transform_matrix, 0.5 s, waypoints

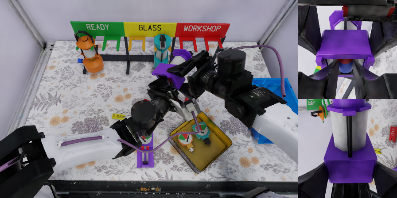R 363 -79 243, 71 53 -46, -24 -43 -87, 68. L 361 -55 232, 83 -56 5, -24 -43 -87, 25. Camera 14 7 708, 50 0 -87, 1 -100 1
right matrix: 0.657 -0.241 0.714 0.363 -0.731 -0.431 0.528 -0.079 0.181 -0.870 -0.460 0.243; gripper: 0.068
left matrix: -0.509 -0.238 0.827 0.361 -0.711 -0.426 -0.560 -0.055 0.486 -0.873 0.047 0.232; gripper: 0.025

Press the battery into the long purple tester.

right matrix: 0.653 -0.238 0.719 0.365 -0.736 -0.426 0.527 -0.080 0.181 -0.873 -0.453 0.246; gripper: 0.028
left matrix: -0.508 -0.238 0.828 0.333 -0.714 -0.421 -0.559 -0.035 0.482 -0.875 0.044 0.230; gripper: 0.000
